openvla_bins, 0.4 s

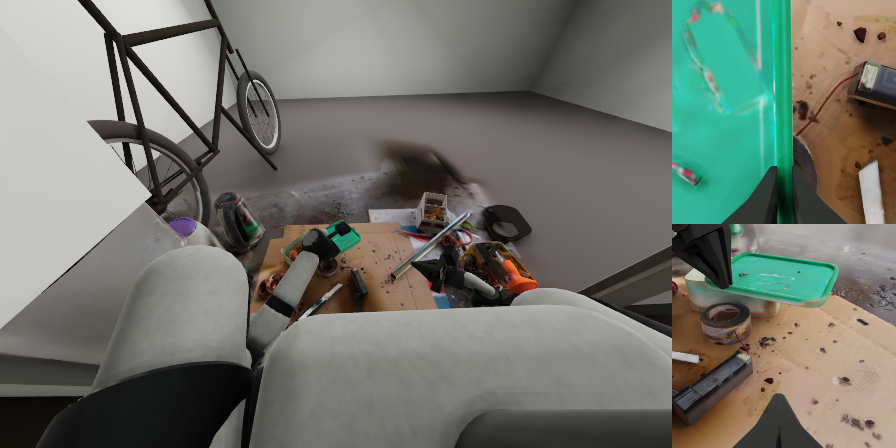R 253 130 607, -80 -23 56, 57 -60 57, 0. L -10 116 709, 35 46 82, 57 58 -58, 7. Base. Camera 696, -3 -70 -71

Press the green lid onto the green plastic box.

128 128 128 128 128 128 0 81 131 127 127 112 111 0 128 128 128
